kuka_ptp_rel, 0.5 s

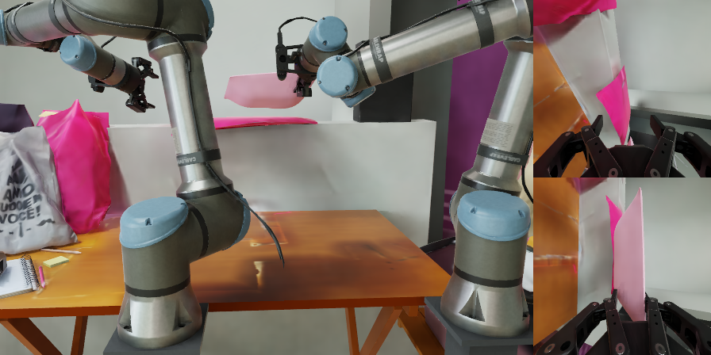R joints -21 -79 -121 -16 33 300, 503 -3 467, 94 13 -30, 30 4 95, 46. L joints -41 -102 -79 -230 -24 138, 596 416 439, 87 -39 -31, 28 -12 95, 88. Camera -734 139 447, 98 -4 -20, -4 -100 -1

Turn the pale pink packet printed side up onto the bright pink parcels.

R: PTP_REL {A1 -11.77, A2 -20.32, A3 17.15, A4 13.93, A5 8.33, A6 -11.12}
R: GRIP(8.2)
L: GRIP(87.2)
